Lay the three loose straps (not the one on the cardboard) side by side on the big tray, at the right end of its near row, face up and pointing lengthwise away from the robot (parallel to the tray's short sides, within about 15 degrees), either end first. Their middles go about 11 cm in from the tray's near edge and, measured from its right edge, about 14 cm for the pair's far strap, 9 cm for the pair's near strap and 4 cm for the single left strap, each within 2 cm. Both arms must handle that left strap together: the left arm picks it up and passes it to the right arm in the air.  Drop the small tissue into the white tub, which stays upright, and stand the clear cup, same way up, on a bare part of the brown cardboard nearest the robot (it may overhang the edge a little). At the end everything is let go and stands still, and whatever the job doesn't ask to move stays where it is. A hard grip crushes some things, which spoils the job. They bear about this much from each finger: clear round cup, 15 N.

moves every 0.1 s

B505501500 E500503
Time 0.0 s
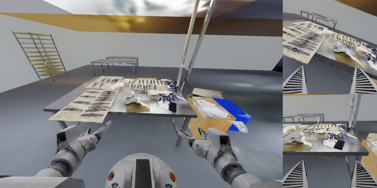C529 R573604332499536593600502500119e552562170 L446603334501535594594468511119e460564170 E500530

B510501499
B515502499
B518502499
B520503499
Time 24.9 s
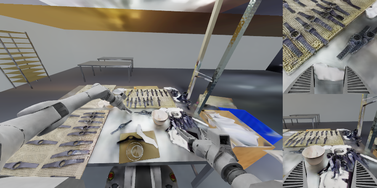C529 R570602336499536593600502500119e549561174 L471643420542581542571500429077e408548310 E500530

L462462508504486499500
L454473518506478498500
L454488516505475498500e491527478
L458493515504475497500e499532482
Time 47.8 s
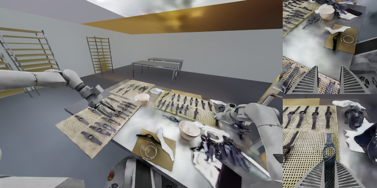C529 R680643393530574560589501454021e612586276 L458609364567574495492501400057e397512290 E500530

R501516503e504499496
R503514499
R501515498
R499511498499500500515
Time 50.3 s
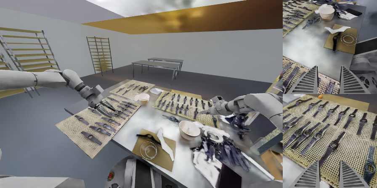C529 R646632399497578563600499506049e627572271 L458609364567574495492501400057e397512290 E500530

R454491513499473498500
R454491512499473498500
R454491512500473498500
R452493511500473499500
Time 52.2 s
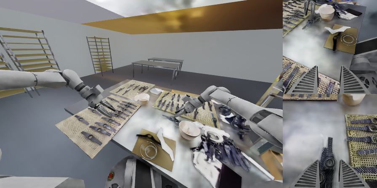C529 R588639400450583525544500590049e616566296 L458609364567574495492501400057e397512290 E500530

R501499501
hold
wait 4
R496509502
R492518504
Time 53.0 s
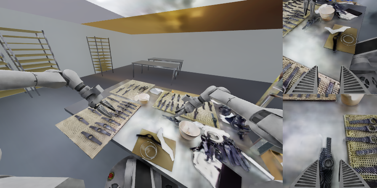C529 R588640402450583526545499589049e615566296 L458609364567574495492501400057e397512290 E500530

R491524503
R492528500
R495524499499500500493
R497521498499500500493
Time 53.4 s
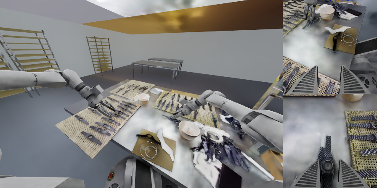C529 R585648403450583526546500589044e611569298 L458609364567574495492501400057e397512290 E500530

R498513498499499499486e500498501
R498507497499499499486e503497500
R502498502501500500486
R501500500501500500486
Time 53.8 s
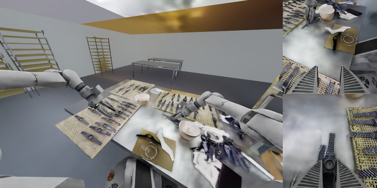C529 R585651402450583525545500589032e611568298 L458608364567574495492501400057e397512290 E500530

R500500500500499500486
R499500500500499500486
R500490500500499500493
R501481500500499500493
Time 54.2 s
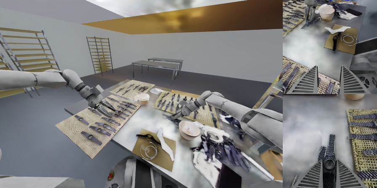C529 R585649403450583525544500590031e611567299 L458608364567574495492501400057e397512290 E500530

R508468507500500500493
R512459513
R513464514
R510474511
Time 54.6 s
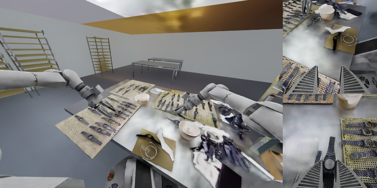C529 R589635407450583525545500589031e612562302 L458608364567574495492501400057e397512290 E500530

R504489505
R501497501e503493502
Re504495500
R503496503
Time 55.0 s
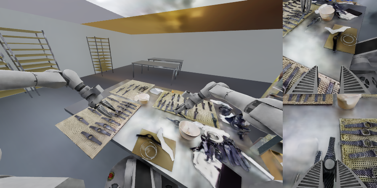C529 R589634407450583525545500589031e612560303 L458608364567574495492501400057e397512290 E500530

R501497502
hold
hold
R508499502500505500490
R516497503500511500490
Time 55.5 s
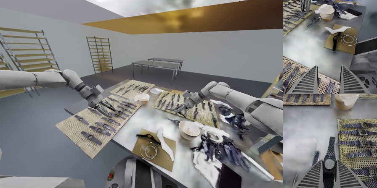C529 R591633408451583528548499588031e614560301 L458608364567574495492501400057e397512290 E500530

R529496504499519500490
R539496503499524500490
R545496502499526500490
R547498501498527499490
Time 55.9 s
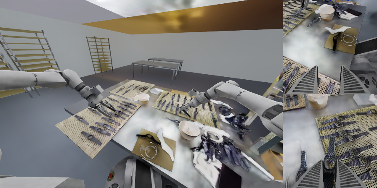C529 R603630412460582541571499570031e621560294 L458608364567574495492501400057e397512290 E500530

R548499501498528499490
R546499500498528500490
R546502497498528500490
R545504496498527500490
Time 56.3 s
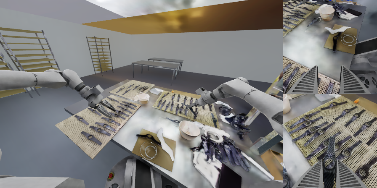C529 R623626415480582554593499536031e624560291 L458608364567574495492501400057e397512290 E500530

R543508493498527501490
R541509493498527501490
R542514491498527501490
R540514491498526502490
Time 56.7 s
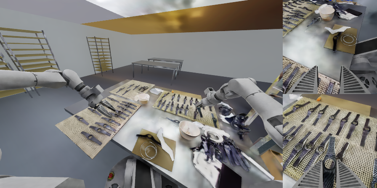C529 R647626414506581558600499491031e619565293 L458608364567574495492501400057e397512290 E500530

R538516491498526502490e482507514
R537515493498526502490e481502517
R529528496499520501490
R514542501500512501490
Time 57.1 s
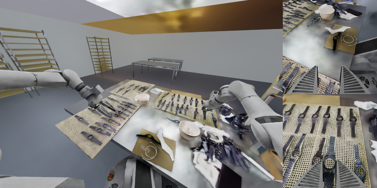C529 R661634412523582552592500461031e612568298 L458608364567574495492501400057e397512290 E500530

R504541500500505501490
R501531498
R498523499
R499519498
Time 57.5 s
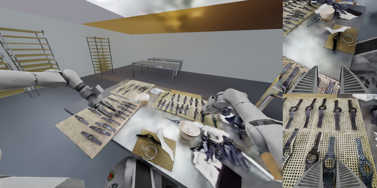C529 R662644413524582552591500458031e610571297 L458608364567574495492501400057e397512290 E500530

R498512499499500500514
R499506499499500500510
R498502500499500500507e503498499
hold
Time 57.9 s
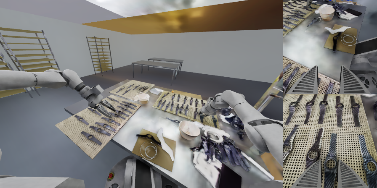C529 R661648412523583551591500458040e609571297 L458608364567574495492501400057e397512290 E500530

R504498499
R503500499
R500501500
hold
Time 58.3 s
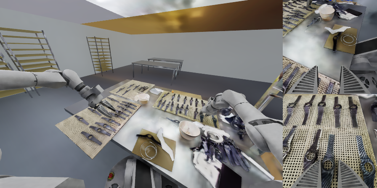C529 R662647412524583550590499457040e610570297 L458608364567574495492501400057e397512290 E500530

hold
hold
hold
hold
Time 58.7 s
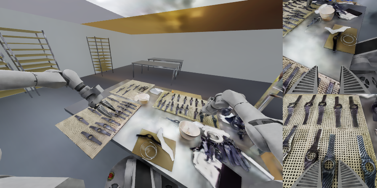C529 R662647412524583550591500458040e610570297 L458608364567574495492501400057e397512290 E500530

R499488498
R498476496
R489461493499495500510
R479453490497491499510
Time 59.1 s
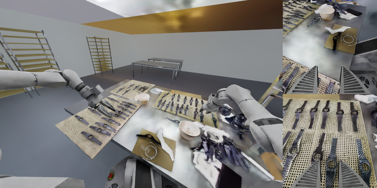C529 R658636411521584551592500461046e613568296 L458608364567574495492501400057e397512290 E500530

R467466491493483498506
R455483495491477498500e516477502
R455490495491475498500e517474502
R459487496493476498500
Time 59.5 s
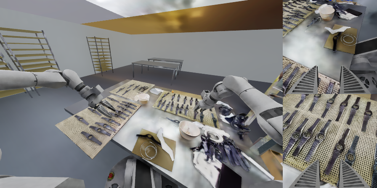C529 R638632407507589544600495493049e618561297 L458608364567574495492501400057e397512290 E500530

R458492494492476497500
R454497492492475498500
R453498490493476498500
R452499490493475498500
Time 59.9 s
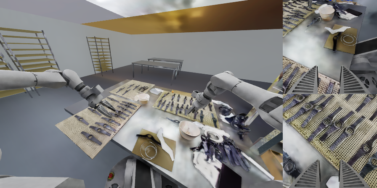C529 R619635400496595532595494530049e620554299 L458608364567574495492501400057e397512290 E500530

R449504488492475498500e501481508
R449504489493475499500
R451502492495476499500
R452505490494477499500
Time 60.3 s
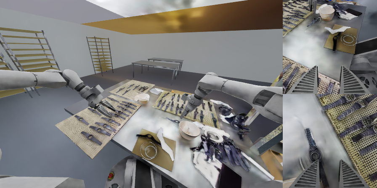C529 R600640393490598517580498560049e619549302 L458608364567574495492501400057e397512290 E500530

R464504492496483499500
R475500497498489500500
R488500499499495500500
R494499501
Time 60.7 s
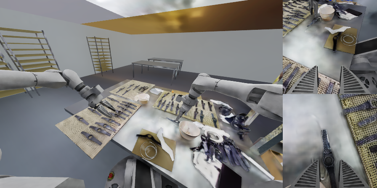C529 R592641390488599512571500570049e617548304 L458608364567574495492501400057e397512290 E500530

hold
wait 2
R500509500
R501518499
R500524498
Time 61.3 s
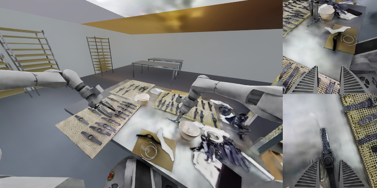C529 R593645390489599512571499570049e617550304 L458608364567574495492501400057e397512290 E500530

R499524497500501500500
R498521498500501500493
R498517499500501501493
R497509500500500501486
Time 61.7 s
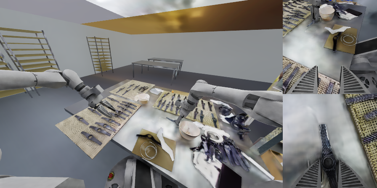C529 R593652390489599512572499570039e616553303 L458608364567574495492501400057e397512290 E500530

R498504500500500500486
R498501500500500500486
R499501500500500500486
R499501500500500500486
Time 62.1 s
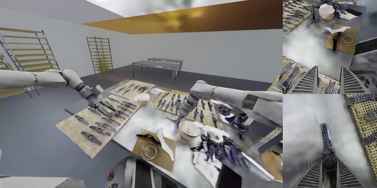C529 R592653390489599513572499570032e616554303 L458608364567574495492501400057e397512290 E500530

R499501500500500500493
R501490501500500500493
R502480502500500500493
R507466508
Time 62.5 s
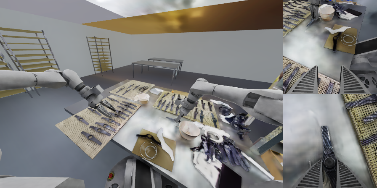C529 R592648390488599512571500570032e616551304 L458608364567574495492501400057e397512290 E500530

R513460512
R513464513
R509473511
R504487506
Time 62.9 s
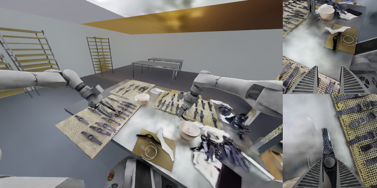C529 R596636394488599512572500569032e616545306 L458608364567574495492501400057e397512290 E500530

R502495503
hold
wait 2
R510496503501505500490
R520492506503510500490
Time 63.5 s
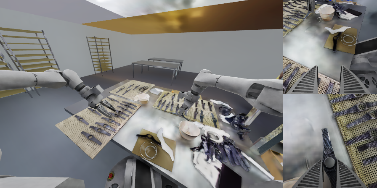C529 R597635395489598513573499569032e616545306 L458608364567574495492501400057e397512290 E500530

R536485511505518501490
R546483511506523501490
R554483511507527500490
R555485509507528500490
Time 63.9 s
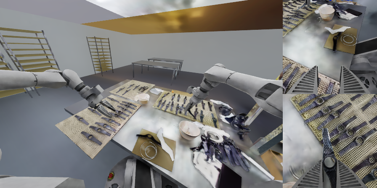C529 R613626403493596527590494544032e619545304 L458608364567574495492501400057e397512290 E500530

R556490505506528501490
R555494502506527501490
R556493501507528500490
R555495499507528500490
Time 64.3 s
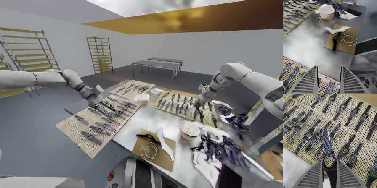C529 R637619408507591540600492500032e621547301 L458608364567574495492501400057e397512290 E500530

R555502494507528500490
R553509490506527501490
R552513488506527501490e512514480
R552511489507527501490e513512478
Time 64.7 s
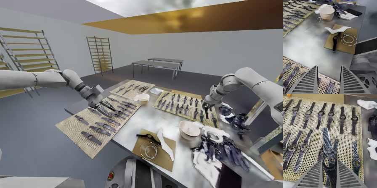C529 R657620406522587544592497462032e623554296 L458608364567574495492501400057e397512290 E500530

R554518490507526499490
R547531492507524500490
R525549494503513500490
R508558496500504500490
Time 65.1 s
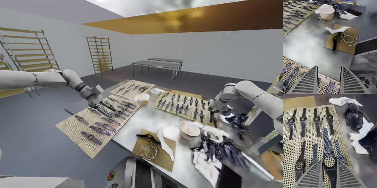C529 R673630405534583544580500439032e624560291 L458608364567574495492501400057e397512290 E500530

R499548498
R499534498
R499523499
R499519499
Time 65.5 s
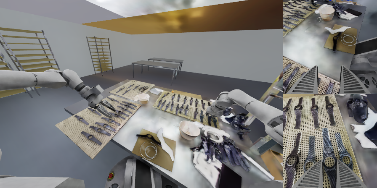C529 R672644404534584543580500439032e621565291 L458608364567574495492501400057e397512290 E500530

R499511499500500500514
R499505499500500500509
R499502499500500500506
hold
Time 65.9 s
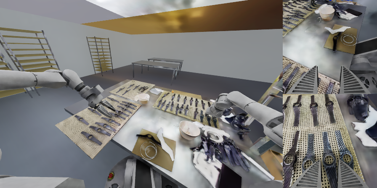C529 R672647404534584543579499439040e621566290 L458608364567574495492501400057e397512290 E500530

hold
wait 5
R500489499
R498479497
R492466488498497501540
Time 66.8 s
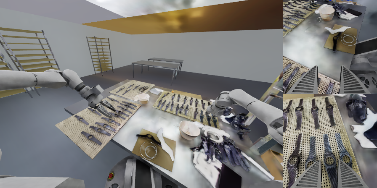C529 R672643404534583544579500439040e622565289 L458608364567574495492501400057e397512290 E500530

R487457480496494502540
R484459473494491503540
R481467468492489504540
R486478474494491502532
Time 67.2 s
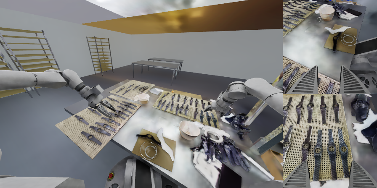C529 R664628394524588540585500448105e629558284 L458608364567574495492501400057e397512290 E500530

R492483484497493501515
R496493491498496501500
R499498497
R498499501
